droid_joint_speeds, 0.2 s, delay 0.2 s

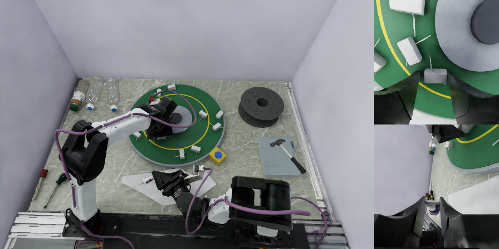R joints 80 102 25 69 48 75, 169 71 115, 85 53 -9, 12 -35 -93, 26. L joints -34 115 84 -40 -19 -43, 371 91 48, 44 10 -89, 21 -98 -1, 53. Camera -104 -44 867, 54 2 -84, 3 -100 0

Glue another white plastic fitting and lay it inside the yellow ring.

[0.00, 0.00, 0.00, 0.00, 0.00, 0.00, 0.77, 0.00, -0.09, 0.35, -0.47, 0.01, 0.01, 0.39]
